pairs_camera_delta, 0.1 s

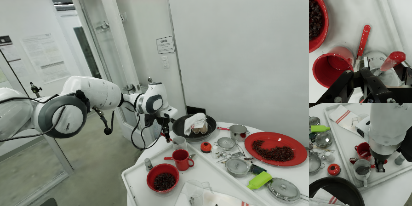R 78 208 886, 22 90 37, -6 -36 93, 41. Camera 684, -23 -89 -39

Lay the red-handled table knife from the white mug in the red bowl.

position x=+6 y=+1 z=+7 rotation rx=+0.9 ry=-0.4 rz=-0.8 grip=-39
